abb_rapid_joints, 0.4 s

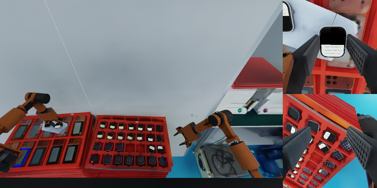R joints 122 -70 -114 -84 40 91 84, 431 -228 121, 18 25 -95, -85 -44 -28, 54. L joints -119 -65 114 -57 -30 74 -15, 555 595 84, 8 4 -100, 17 -98 -2, 40. Torso joints 390. Base. Camera 55 1 926, 69 0 -72, 0 -100 0
T_ROB_R: MoveAbsJ [122.5,-70.1,-114.4,-83.9,40.0,91.4,84.4], vmax, fine, tool0;
T_ROB_R: g_MoveTo 54.3;
T_ROB_L: MoveAbsJ [-118.8,-65.3,113.8,-56.7,-29.9,74.5,-14.9], vmax, fine, tool0;
T_ROB_L: g_MoveTo 40.5;
Set_torso [390.0];
Set_base [0.0,0.0,0.0];

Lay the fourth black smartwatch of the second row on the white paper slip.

T_ROB_R: g_MoveTo 55.1;
T_ROB_L: MoveAbsJ [-118.8,-65.8,113.9,-55.2,-29.8,73.3,-14.5], vmax, fine, tool0;
T_ROB_L: g_MoveTo 28.9;
